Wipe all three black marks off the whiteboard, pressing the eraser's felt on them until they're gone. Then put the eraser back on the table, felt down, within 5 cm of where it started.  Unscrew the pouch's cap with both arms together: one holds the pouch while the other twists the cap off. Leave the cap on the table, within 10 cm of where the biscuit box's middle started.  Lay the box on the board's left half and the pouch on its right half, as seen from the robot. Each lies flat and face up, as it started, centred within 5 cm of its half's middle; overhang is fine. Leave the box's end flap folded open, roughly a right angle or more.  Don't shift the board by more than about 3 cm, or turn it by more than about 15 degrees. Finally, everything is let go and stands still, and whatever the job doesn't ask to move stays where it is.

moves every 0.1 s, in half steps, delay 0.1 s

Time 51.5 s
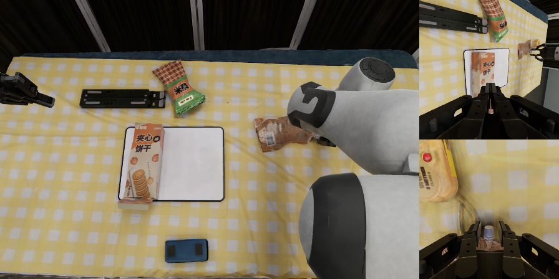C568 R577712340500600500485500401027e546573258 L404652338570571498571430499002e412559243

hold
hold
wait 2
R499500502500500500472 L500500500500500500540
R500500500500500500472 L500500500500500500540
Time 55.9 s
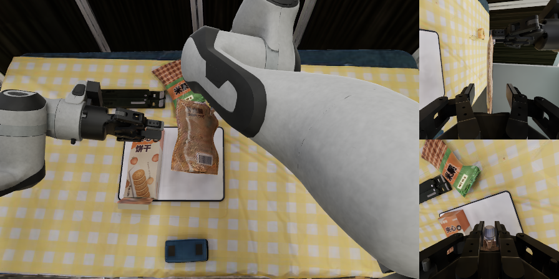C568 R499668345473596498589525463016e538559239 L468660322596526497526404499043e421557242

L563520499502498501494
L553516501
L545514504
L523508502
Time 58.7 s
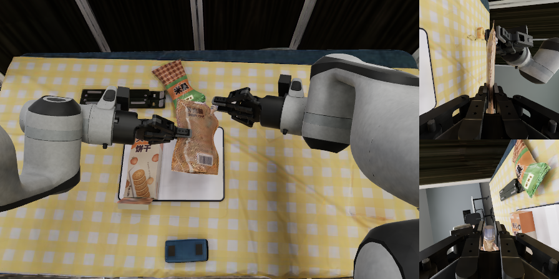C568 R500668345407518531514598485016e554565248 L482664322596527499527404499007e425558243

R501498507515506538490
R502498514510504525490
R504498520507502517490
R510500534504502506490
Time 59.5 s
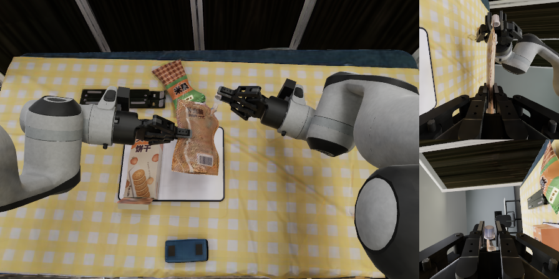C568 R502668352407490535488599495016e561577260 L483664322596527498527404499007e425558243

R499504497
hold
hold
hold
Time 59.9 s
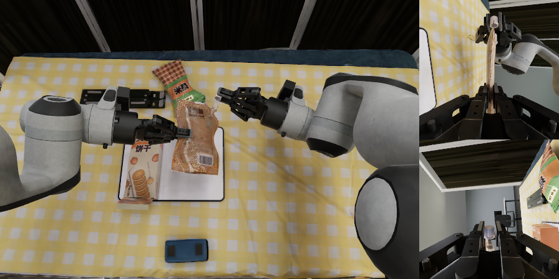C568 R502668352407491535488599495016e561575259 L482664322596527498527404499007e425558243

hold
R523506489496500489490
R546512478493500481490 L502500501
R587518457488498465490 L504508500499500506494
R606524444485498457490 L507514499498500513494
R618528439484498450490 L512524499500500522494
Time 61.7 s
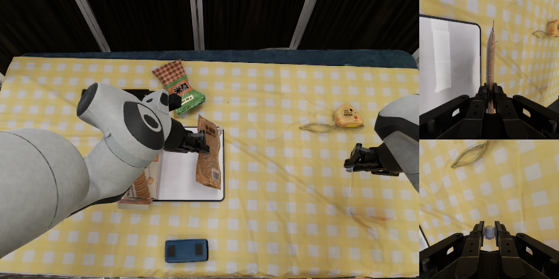C568 R589691309471595511588531465016e559555229 L492687320559581500581441500006e436557238

R606538444483498456490 L498542504
R577554464489500468490 L501530503
R550570475492500479490 L499522502
R517572493496500489490 L501514503
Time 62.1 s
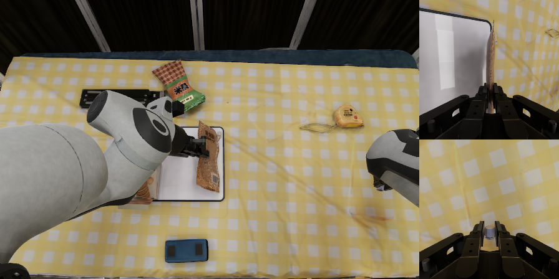C568 R608700299497600502593504464016e561556232 L492695320557582499582443500006e439560243

R507562499 L501514503
R500538504 L501508503
R501526503
R504512502
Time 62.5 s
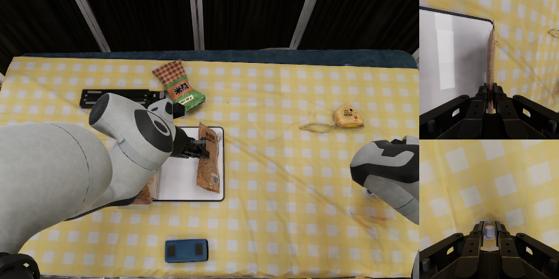C568 R609712298500600500593500464016e563561241 L492697320557582500582443500006e439561244

R501504503
hold
hold
hold
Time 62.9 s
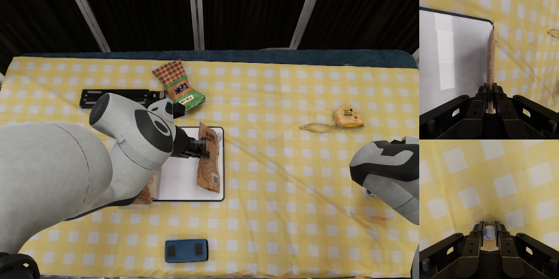C568 R609712299500600501593500464016e563562242 L492697320557582500582443500006e439561245

hold
hold
R500500500499500502524 L497500501500500500534
R500500500499500502524 L497500501500500500534
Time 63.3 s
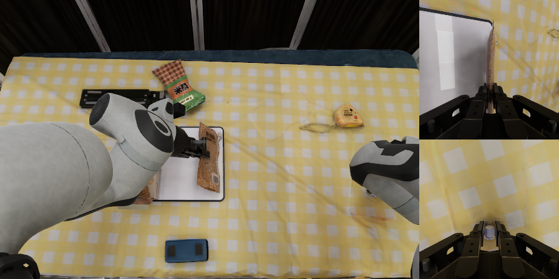C568 R609712299500600500593500464016e563562242 L492697320557582500582443500007e439561245

R500500500500500500524 L498502499500500500532
R500500500500500500515 L501502498498500499524
R500474500500500500506 L492508498499500506515
R500448500 L480514499498500513506
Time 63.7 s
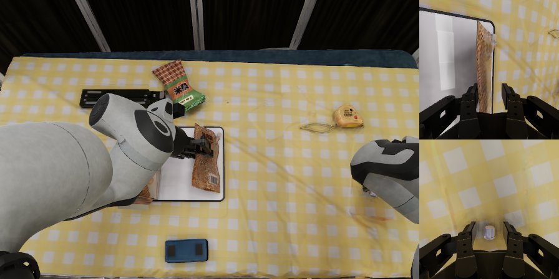C568 R610712299500600501593500464040e563560239 L492697320556583500583444500041e440561245

R499414497 L474518499499500515500
R498404495 L477520498499500511500
R498402495 L476520500499500511500
R498402495 L479522499499500515500
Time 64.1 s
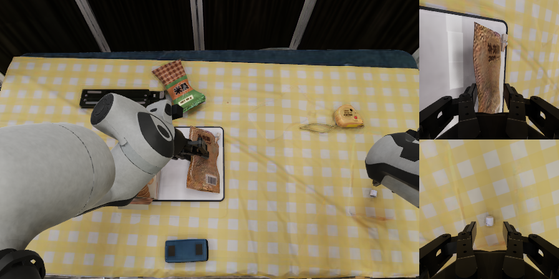C568 R610696299500600501593501464040e560555229 L487701320550587500587450500040e440561245

R498418495 L480520499499500515500
R500434496 L483520499499500511500
R501470498 L480520499499500511500
R501492498 L480518499499500511500
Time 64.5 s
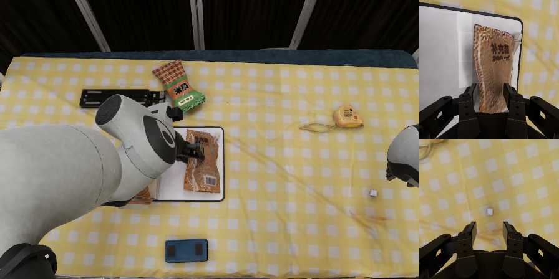C568 R610679299500600501593501464040e558551217 L483705320541591500591459499040e442563247

R499504497 L489512499500500509500
L487510498
L478504500
L471498500
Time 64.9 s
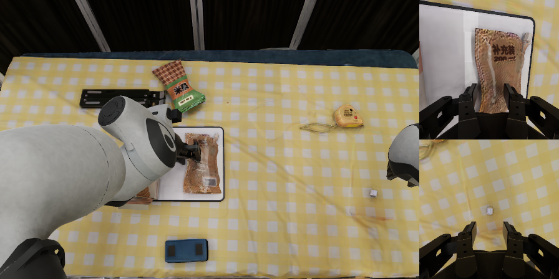C568 R609680299499600500593501464040e558551217 L481707320538593500593462499040e442563247

L477470498
L487446496
L487412496
L481398493
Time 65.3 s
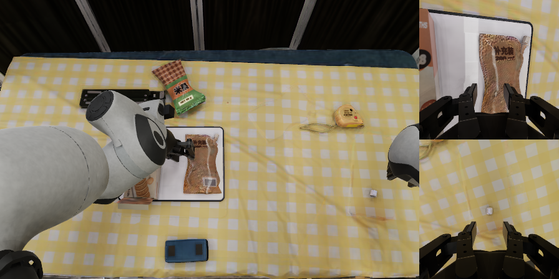C568 R609680299500600500593500464040e558551217 L477700321538592501592462499040e439560243

L469386494
L463382494
L468412493
L475438492
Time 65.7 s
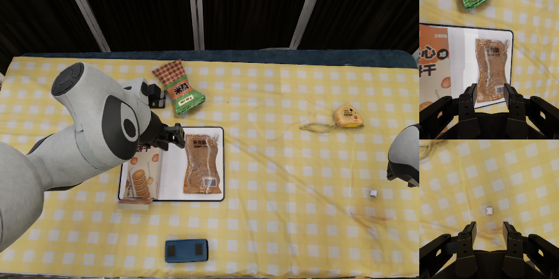C568 R609680299500600500593500464040e558551217 L471675321538592501592462499040e430552228

L489478495
L497494496
L499502497
hold
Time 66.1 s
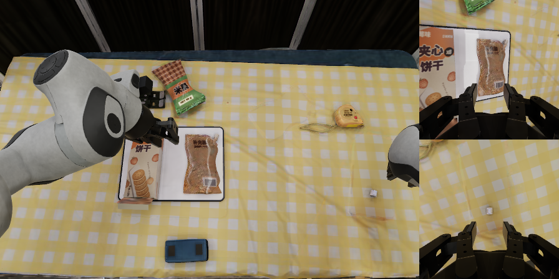C568 R609680299500600500593500464040e558551217 L470672320538592500592462499040e427551224

hold
hold
hold
hold
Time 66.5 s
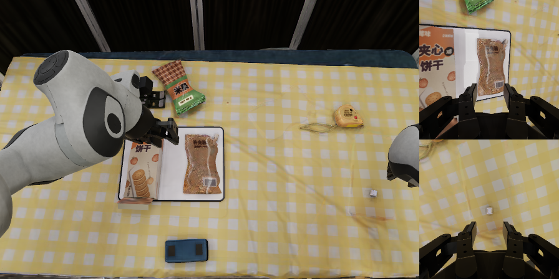C568 R609680299500600500593500464040e558551217 L470672320538593500593462499040e427551224

hold
hold
hold
hold
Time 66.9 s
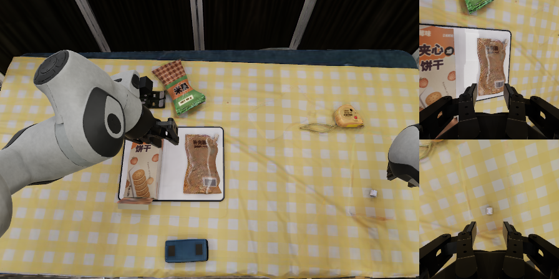C568 R609680299500600500593500464040e558551217 L470672320538593500593462499040e427551224

hold
hold
hold
hold
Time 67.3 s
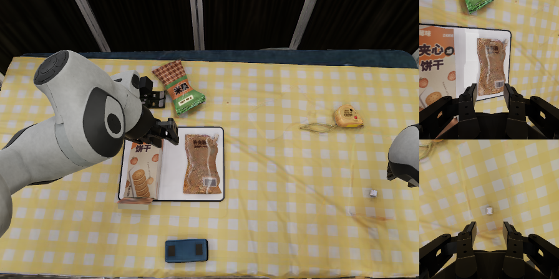C568 R609680299500600500593500464040e558551217 L470672320538593500593462499040e427551224

done
